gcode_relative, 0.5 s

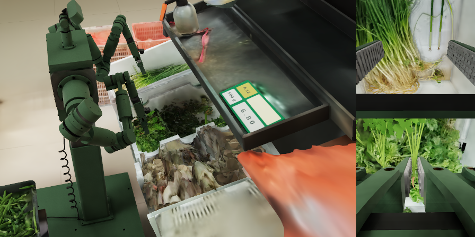R 315 -21 -12, 22 0 -98, 7 -100 1, 8. L 396 433 73, 30 0 -95, -2 -100 -1, 85. Camera 3 -1772 1399, 21 77 -60, 96 -26 0

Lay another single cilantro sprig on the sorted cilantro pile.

T1 G91 G1 X40.6 Y6.4 Z17.2 A0.0 B-3.2 C0.5 S6.2
